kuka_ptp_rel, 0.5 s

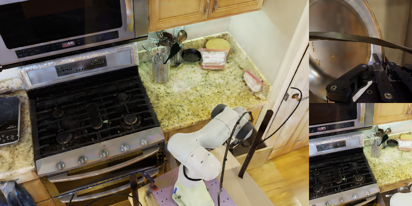R joints -74 89 6 -82 4 167 -152, 216 -500 -302, 9 8 -99, -96 27 -7, 8. Camera -499 485 1556, 56 -33 -76, -51 -86 0

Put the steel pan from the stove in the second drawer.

PTP_REL {A1 -1.90, A2 2.48, A3 1.79, A4 1.82, A5 -3.15, A6 1.91, A7 0.88}
GRIP(48.2)
